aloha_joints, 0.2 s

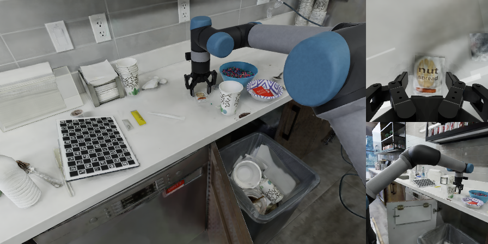R joints -186 -37 48 -101 -90 13, 832 49 21, -1 0 -100, -33 -95 0, 62. Camera 179 514 524, 67 -38 -64, -52 -85 -5
[-3.244, -0.649, 0.840, -1.758, -1.571, 0.229, 0.73]

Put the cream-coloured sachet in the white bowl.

[-3.245, -0.648, 0.846, -1.764, -1.571, 0.227, 0.74]
